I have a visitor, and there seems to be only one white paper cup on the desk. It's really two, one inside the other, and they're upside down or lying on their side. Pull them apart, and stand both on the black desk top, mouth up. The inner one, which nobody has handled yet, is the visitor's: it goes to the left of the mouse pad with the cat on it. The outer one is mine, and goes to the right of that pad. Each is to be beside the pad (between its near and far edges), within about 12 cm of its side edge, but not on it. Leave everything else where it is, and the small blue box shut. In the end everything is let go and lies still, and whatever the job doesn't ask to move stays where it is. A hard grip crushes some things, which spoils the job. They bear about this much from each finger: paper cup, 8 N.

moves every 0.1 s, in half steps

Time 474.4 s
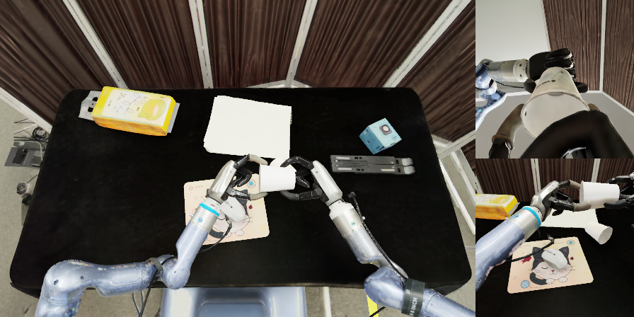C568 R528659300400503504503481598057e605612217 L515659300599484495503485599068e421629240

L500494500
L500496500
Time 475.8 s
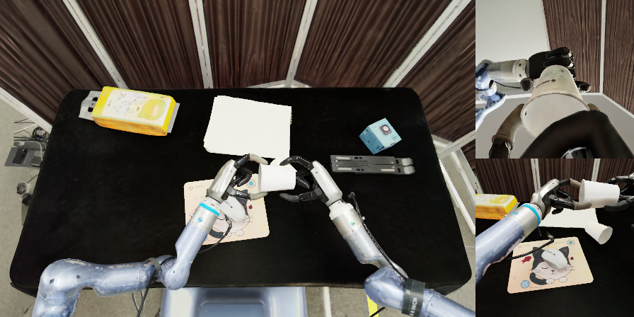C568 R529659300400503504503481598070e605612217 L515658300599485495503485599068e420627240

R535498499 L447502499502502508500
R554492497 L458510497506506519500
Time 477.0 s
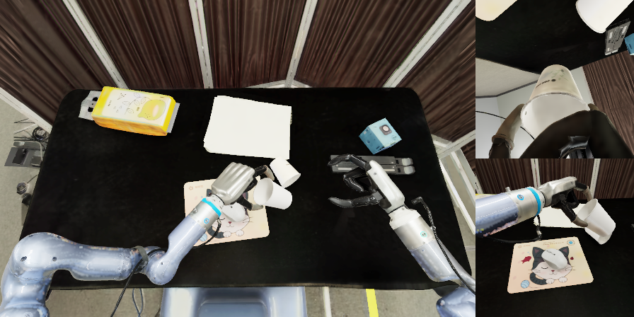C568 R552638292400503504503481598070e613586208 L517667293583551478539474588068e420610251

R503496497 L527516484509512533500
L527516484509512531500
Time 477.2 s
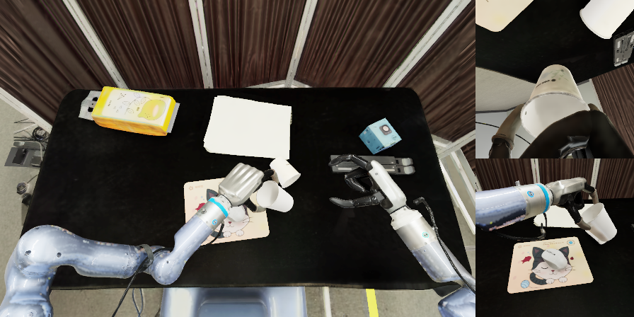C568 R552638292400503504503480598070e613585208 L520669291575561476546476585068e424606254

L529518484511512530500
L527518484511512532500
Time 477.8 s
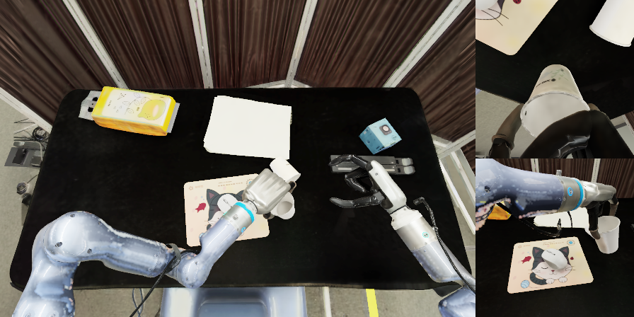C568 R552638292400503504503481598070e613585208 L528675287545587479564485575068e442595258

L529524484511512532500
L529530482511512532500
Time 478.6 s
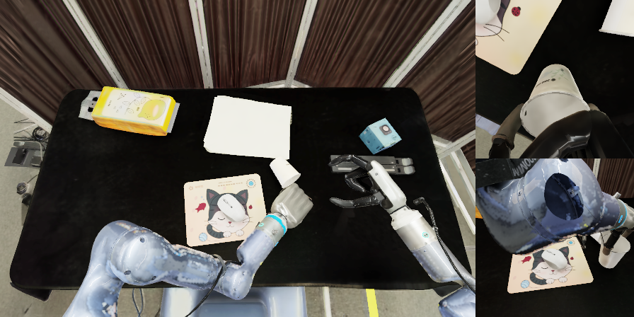C568 R552638292400503504503481598070e613585208 L535687283512598486575500566068e465594253

L502524498
L499522496
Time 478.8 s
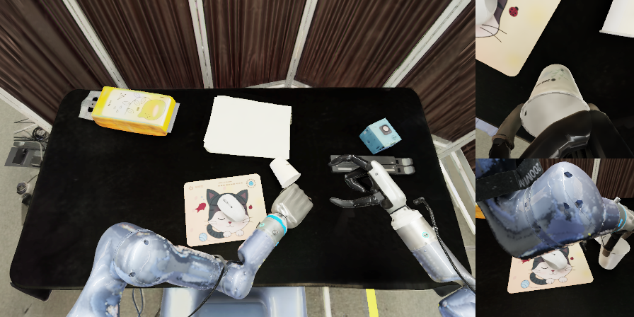C568 R552638292400503504503481598070e613585208 L536688284512598487575500566068e465595253

L499520494
L499518496
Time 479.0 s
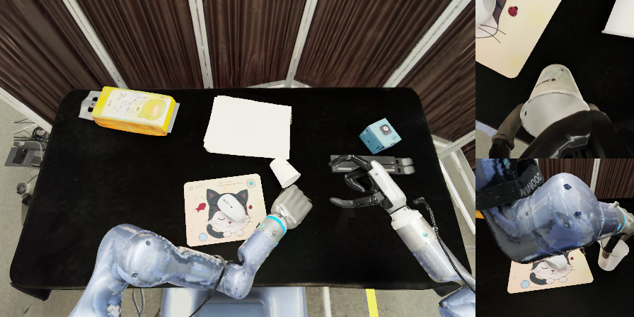C568 R552638292400503504503481598070e613585208 L535690283512598487576500566068e465597252

L499518496
L500518498
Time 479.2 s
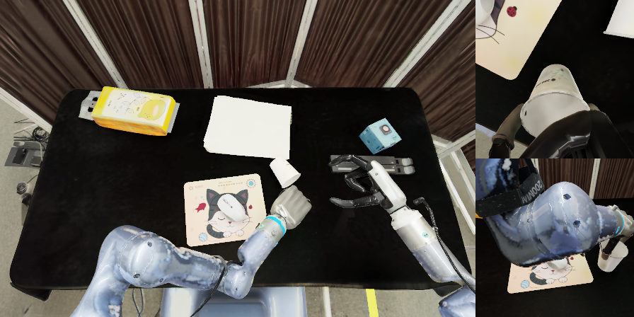C568 R552638292400503504503481598070e613585208 L535692283512598487575500566068e465598252

L501514496
L499508496
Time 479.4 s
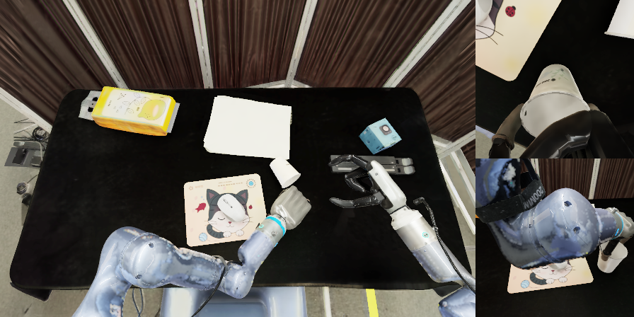C568 R552638292400503504503481598070e613585208 L536693283512598486576500566068e466599252

L499504496
hold
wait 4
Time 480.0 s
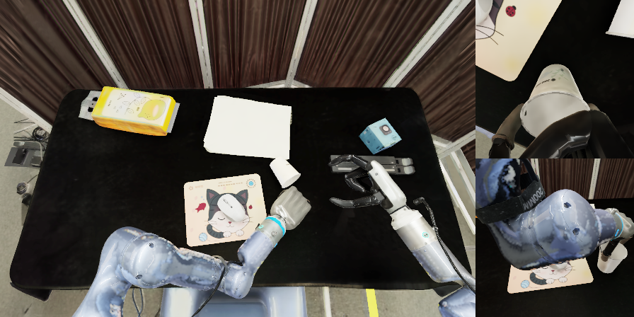C568 R552638292400503504503481598070e613585208 L535693283512598486576500565068e466599252

R500500500500500500515 L500502498500502500522
R500500500500500500515 L500502500500500500522
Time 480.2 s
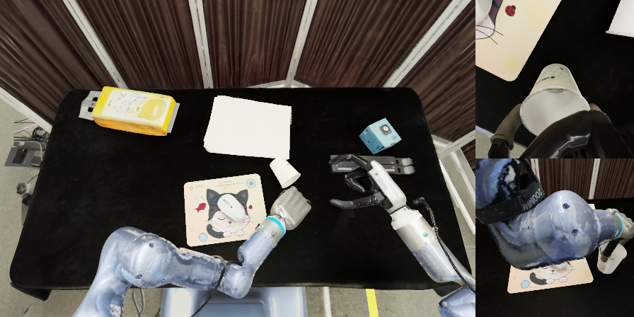C568 R552638292400503504503481598079e613585208 L535693283512598486576500565075e466599252

R500500500500500500508 L500500500500500502511
L500500500500500500505
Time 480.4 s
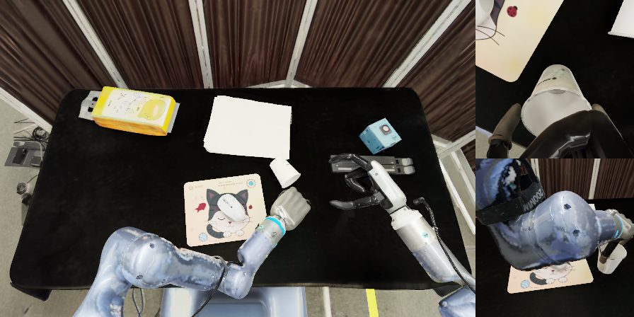C568 R552638292400503504503481598082e613585208 L535694283511598486576501565080e466599252

hold
hold
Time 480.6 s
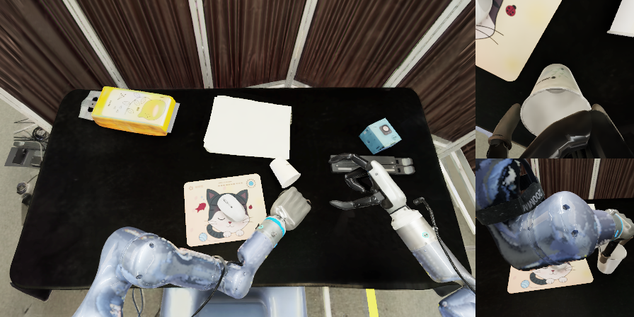C568 R552638292400503504503481598082e613585208 L535693283511598486576500565080e466599252

hold
R499514506493508497500 L498470502
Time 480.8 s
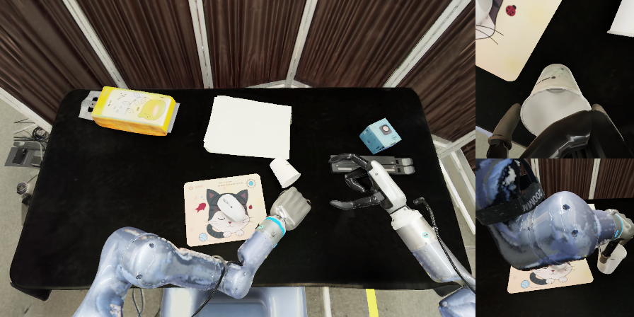C568 R552639292400504505504481598082e613585208 L535693282511598486576501565080e465598252

R499528515487516495500 L499440504
R500516510489512498500 L502450510
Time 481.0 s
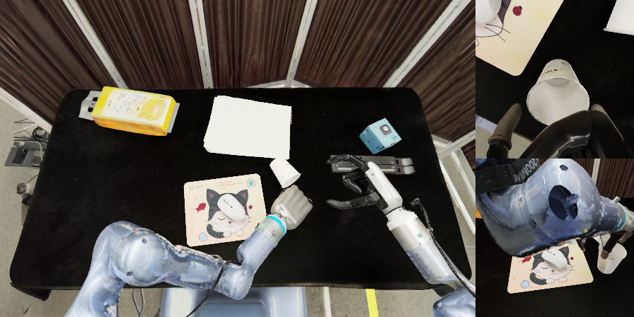C568 R552642293401507510508485599083e613585207 L535687283511598486576501565080e465593253

R500510510490510500500 L485454507
R501518512489514496500 L467448501502498500500
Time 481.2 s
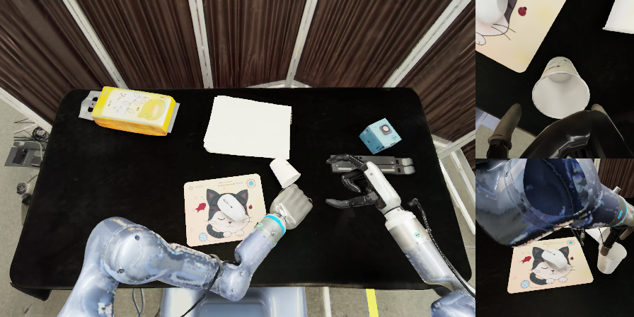C568 R552643294401509513512488599083e613585207 L533683282511598486576501565080e463589254

R499518513487514499500 L466438511503494497500
R499516513488514501500 L453454510503494497500
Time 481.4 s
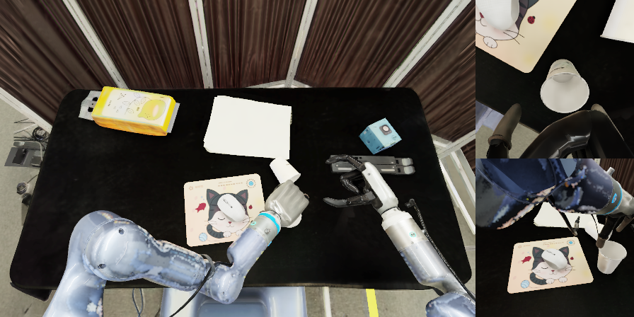C568 R552645295402511517517493598083e613585207 L529677283512598487575499566080e460584255

R497518515487514499500 L438468505503494497500
R497518515488514501500 L428472507503494497500
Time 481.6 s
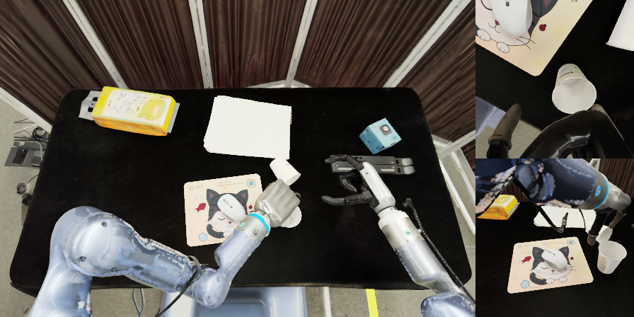C568 R552647296403513522521496598083e613584209 L523674283513598488574498567080e455582257

R497520513488514501500 L428476509503494495500
R497520513487514499500 L428480507505492495500
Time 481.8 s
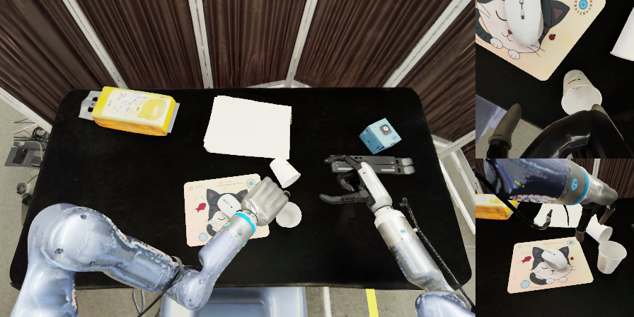C568 R552650298405516525526500597083e612584211 L516672283515598489572496569080e449580258

R497520513487514499500 L426484506503492497500
R498510509494508499500 L458490505
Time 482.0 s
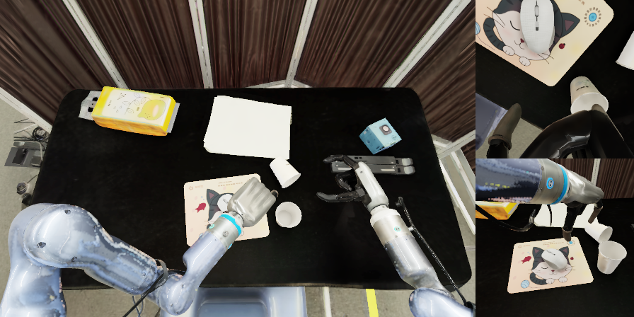C568 R552651299406517529530504595083e611584214 L509671284516598490571495571080e445580258

R500512508494508499500 L455492508503496497500e458504503
R498518511489512498500 L441492500503496495500e443508502
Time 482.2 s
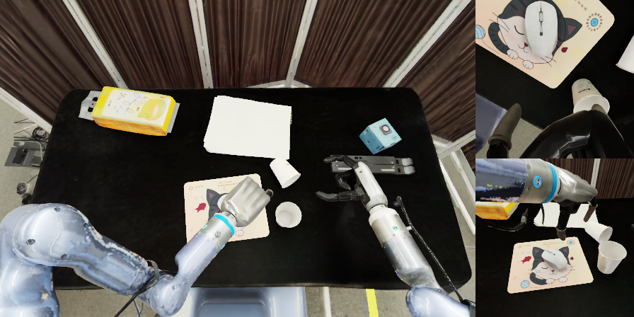C568 R552653299407519531533506594083e610584216 L505670283518598491570494571080e441580259

R497522513487514499500 L421492505503492497500
R498512509494508499500 L456492503503496497500
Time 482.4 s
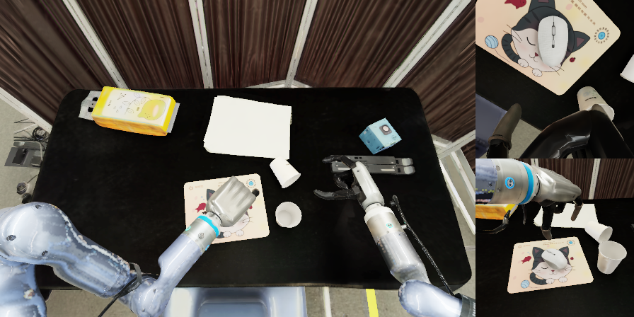C568 R552655301408521534537509593083e609584220 L498669284519598492568492572080e435581259

R497512507494508499500 L456494503503496497500
R498518511489512498500 L441494500503494497500
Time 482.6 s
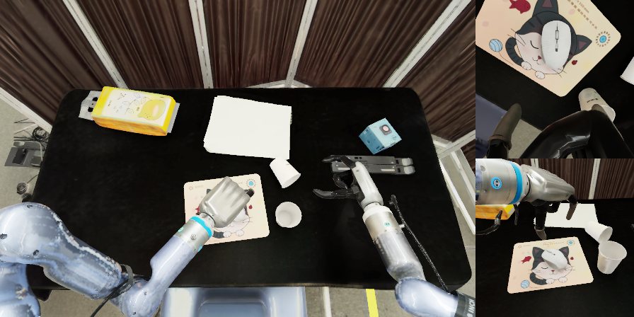C568 R552656301409522536539510592083e609584221 L496669283520598493568491572080e433581258

R494522511487514499500 L421496505503492497500
R497514507493508497500 L456496503
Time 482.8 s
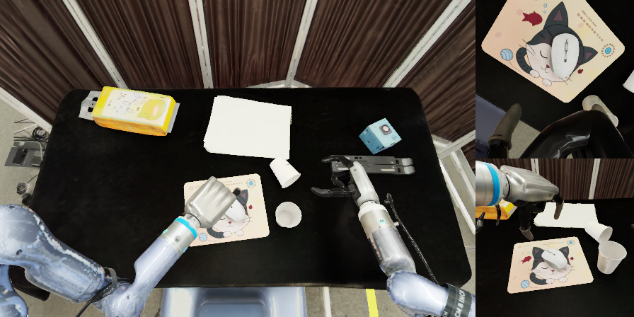C568 R552658302412525539543514589083e606584225 L487669284521598495566490575080e426581257

R497514507491508498500 L453496502502496498500
R498520511489512496500 L442494498503496495500
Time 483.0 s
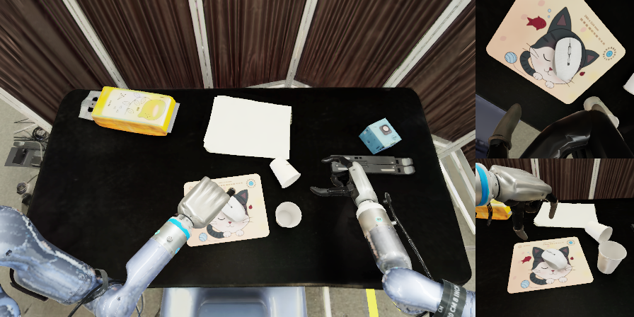C568 R552660303413528541547516587083e605583228 L482668283523597496565488575080e422581256

R494522511489512498500 L421496503503492497500
R497514507494508499500 L453496502
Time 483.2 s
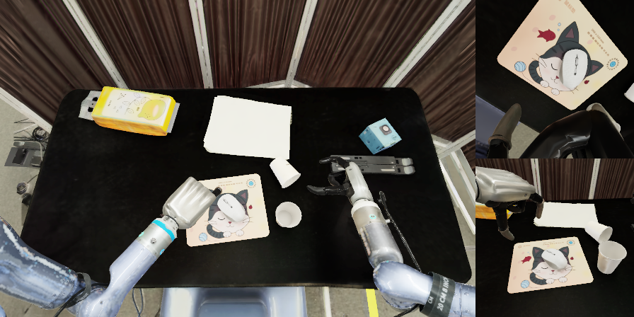C568 R551662304415529543550519585083e603584231 L475668284523597497563487577080e416581254

R502514508493508497500 L453496502502496500500
R501520512489512496500 L441496500503496497500
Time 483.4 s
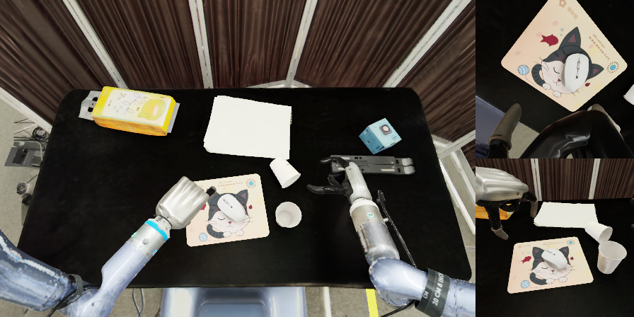C568 R551663305417532545553521583083e601584233 L471667284524597498562486577080e413580253

R497522513487514497500 L422498500503492497500
R498512509493508497500 L453498502
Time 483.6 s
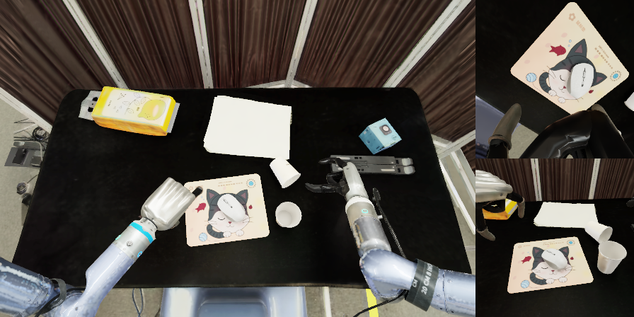C568 R551665306419535547556523580083e598584236 L464667284525597499560485579080e408580250

R498512509493508497500 L453496502502496500500
R501520512491512496500 L441494500503496497500
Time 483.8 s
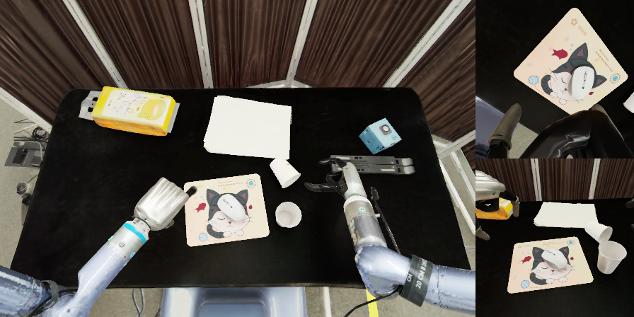C568 R551667306421537549559524577083e597584238 L460667284527596500559484579080e405579248

R495522513489512496500 L420498501504494499500
R498514509494508499500 L453498500
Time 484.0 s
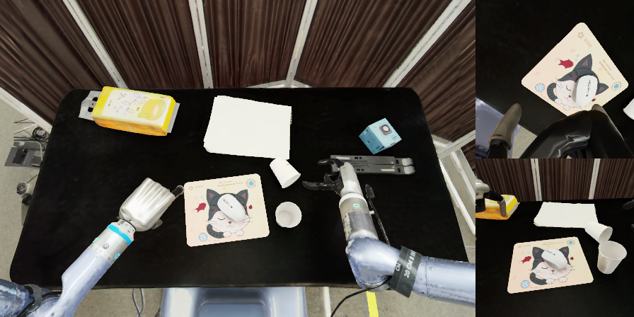C568 R551669307423540550562526574083e594585241 L453667284527596502557483580080e401578246

R496512509494508499500 L453496502502496500500
R498520511489512496500 L441494500503496495500
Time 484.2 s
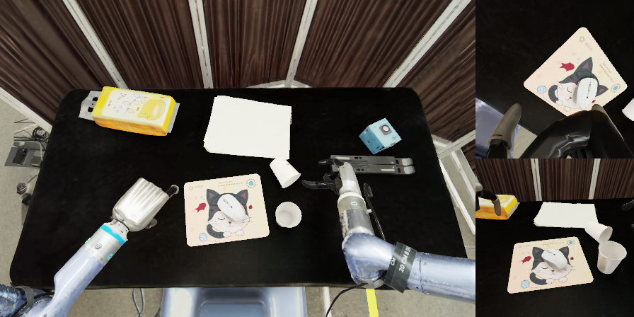C568 R551670308425542551564528571083e592585242 L449666284529596502556481581080e399577244

R495522513489514496500 L420498501503494497500e459492460
R496514509494508499500 L453498498
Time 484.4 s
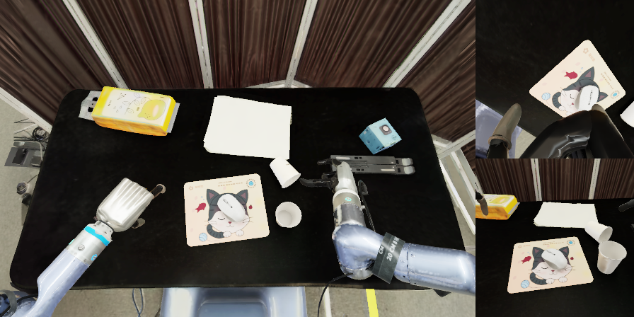C568 R551672309428544553568529568083e589586245 L442666284529595504554480582080e395576240

R495516507493508497500 L454498497502496500500
R498520511489512496500 L442496498502496498500
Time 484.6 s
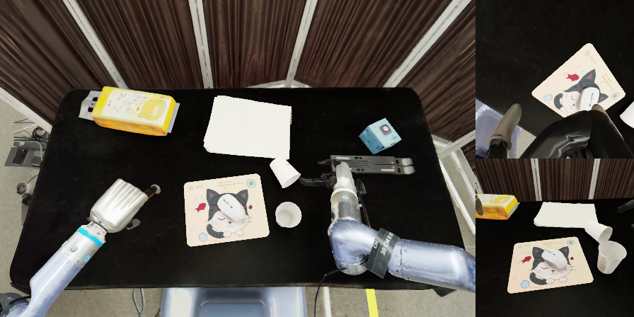C568 R551674310430547554570530564083e587586246 L437666284531595505553479582081e393576238

R492524512487514497500 L420498501504494499500
R496514509494508499500 L455498499
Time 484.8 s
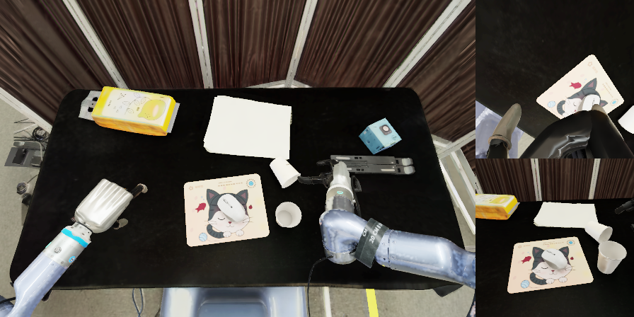C568 R550676311433550555573532560083e584587249 L430665284531595506551478583081e391575236

R493516508494508499500 L454498497502496500500
R498524509491512496500 L441494500503496495500
